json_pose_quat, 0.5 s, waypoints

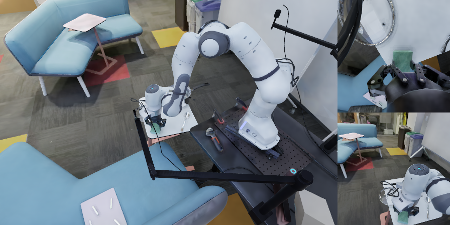R 377 416 41, 1 -1 -100, -67 -74 -1, 51. Camera -330 743 1057, 57 -34 -75, -52 -86 0
{"arm": {"position": [0.377, 0.416, 0.041], "rotation": [0.000, 0.934, -0.357, 0.008], "gripper": 0.051}}

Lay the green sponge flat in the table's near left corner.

{"arm": {"position": [0.379, 0.427, 0.014], "rotation": [-0.001, 0.926, -0.378, 0.000], "gripper": 0.010}}
